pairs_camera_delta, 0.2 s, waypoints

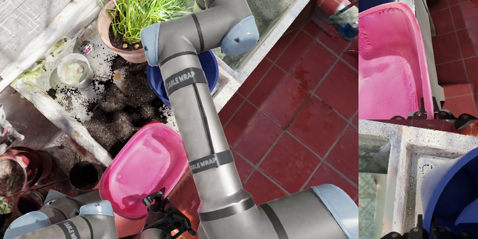R 64 -213 812, -5 26 97, -55 80 -24, 11. L -48 229 852, 8 -45 89, 67 68 29, 10. Camera 960, 0 -16 -99

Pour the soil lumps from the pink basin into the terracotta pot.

R: position x=+1 y=+0 z=+4 rotation rx=+0.0 ry=+0.0 rz=+0.1 grip=+28 | L: position x=+0 y=+0 z=+1 grip=+30
